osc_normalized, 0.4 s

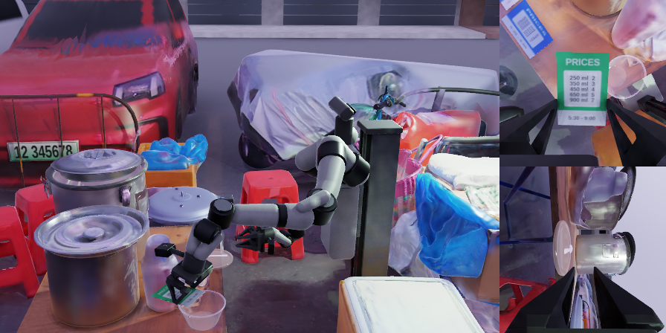R 386 -42 56, 95 31 -1, 1 0 100, 30. L 571 482 191, 26 -17 -95, -54 -84 1, 79. Base. Camera 523 1736 999, -9 -93 -34, -100 10 0

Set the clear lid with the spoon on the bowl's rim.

[-0.002, -0.001, -0.023, 0.002, -0.005, -0.001, 0.33, -0.002, 0.016, -0.011, 0.001, -0.004, 0.006, -0.61, 0.000, 0.000, 0.000]
